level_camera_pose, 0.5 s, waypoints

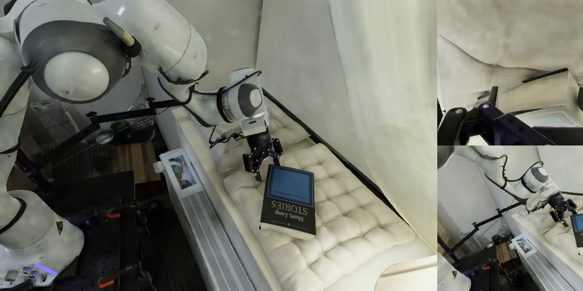R 166 609 478, 33 84 -43, 78 2 63, 85. Camera 688, 0 70 71, 100 0 0
R541652370533584457578502563085

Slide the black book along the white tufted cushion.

R552655359529585455584500554085
